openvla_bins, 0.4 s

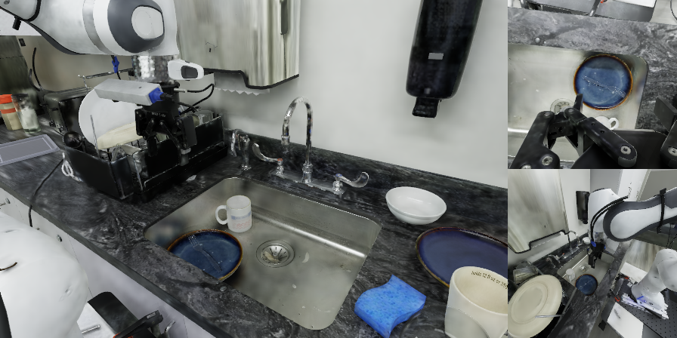R -187 -20 667, -1 91 42, -85 -22 48, 88. Camera 502, -4 -89 -46

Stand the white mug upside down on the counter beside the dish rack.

154 147 199 158 155 115 255
